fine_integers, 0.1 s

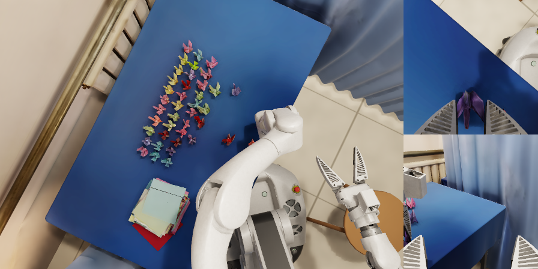R 336 -249 210, 93 2 -38, 3 -100 0, 119. L 481 -46 66, 0 0 -100, -100 -1 0, 38. Camera 444 184 1269, 5 0 -100, -21 -98 -1
33589,-24898,21046,-25950,-377,-17472,11895,48143,-4633,6591,22309,-22103,41,3822

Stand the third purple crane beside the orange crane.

33589,-24898,21046,-25950,-377,-17472,11895,47980,-4964,6369,22329,-22081,77,3693
